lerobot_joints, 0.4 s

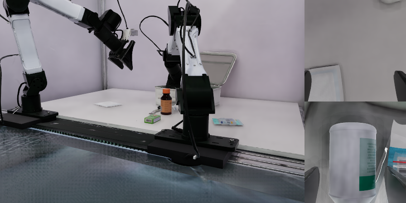R joints 30 135 102 -8 23 18, 545 -52 51, 79 1 -61, 3 -100 2, 57. L joints -27 81 60 -18 0 0, 354 131 182, 69 -34 -63, -45 -89 -1, 74. Camera -570 -490 237, 87 46 -19, 47 -88 0
{"right_j1.pos": 30.1, "right_j2.pos": 135.5, "right_j3.pos": 101.6, "right_j4.pos": -8.2, "right_j5.pos": 23.0, "right_j6.pos": 17.9, "right_grip.pos": 66, "left_j1.pos": -26.7, "left_j2.pos": 81.1, "left_j3.pos": 59.6, "left_j4.pos": -18.5, "left_j5.pos": -0.4, "left_j6.pos": 0.3, "left_grip.pos": 86}

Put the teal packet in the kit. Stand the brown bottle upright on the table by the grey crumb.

{"right_j1.pos": 27.5, "right_j2.pos": 123.0, "right_j3.pos": 97.9, "right_j4.pos": -20.5, "right_j5.pos": 24.7, "right_j6.pos": 28.9, "right_grip.pos": 67, "left_j1.pos": -27.7, "left_j2.pos": 81.6, "left_j3.pos": 60.3, "left_j4.pos": -19.1, "left_j5.pos": -0.3, "left_j6.pos": 0.3, "left_grip.pos": 86}
